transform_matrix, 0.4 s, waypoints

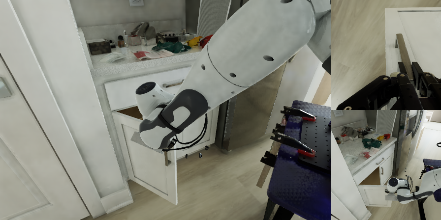R 591 199 -327, 4 -25 -97, 100 10 1, 15. Camera 236 605 194, 55 -66 -51, -79 -61 -6
matrix: -0.092 0.995 0.037 0.591 0.964 0.098 -0.249 0.199 -0.251 0.012 -0.968 -0.327; gripper: 0.015

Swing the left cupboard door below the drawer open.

matrix: -0.056 0.998 0.008 0.591 0.968 0.056 -0.244 0.215 -0.244 -0.006 -0.970 -0.323; gripper: 0.000
